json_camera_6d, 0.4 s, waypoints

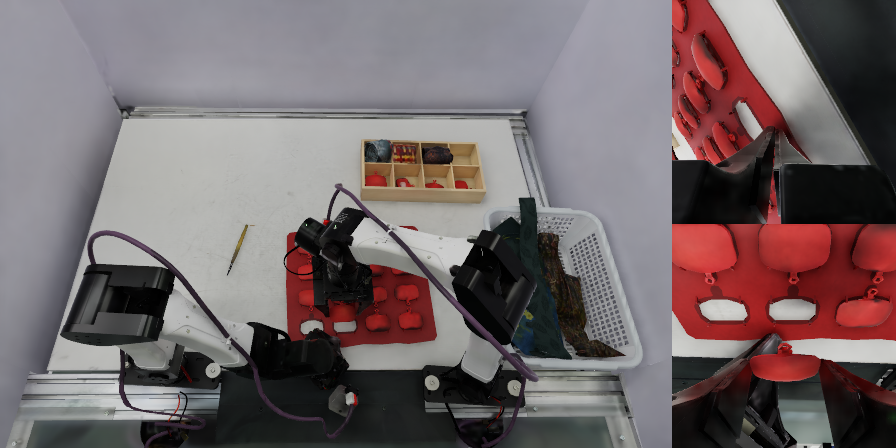R 13 172 901, -2 51 86, 100 -5 5, 53. L -1 251 928, 65 16 75, -51 82 27, 0. Camera 944, 1 -51 -86
{"right": {"position": [0.013, 0.172, 0.901], "rotation": [-0.071, -0.858, 0.509, 0.997, -0.051, 0.052], "gripper": 0.053}, "left": {"position": [-0.001, 0.251, 0.928], "rotation": [0.567, 0.553, -0.611, -0.509, 0.818, 0.267], "gripper": 0.000}}

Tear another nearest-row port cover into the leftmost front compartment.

{"right": {"position": [0.030, 0.116, 0.924], "rotation": [-0.054, -0.897, 0.440, 0.998, -0.043, 0.035], "gripper": 0.040}, "left": {"position": [-0.003, 0.248, 0.922], "rotation": [0.590, 0.573, -0.569, -0.571, 0.794, 0.209], "gripper": 0.000}}
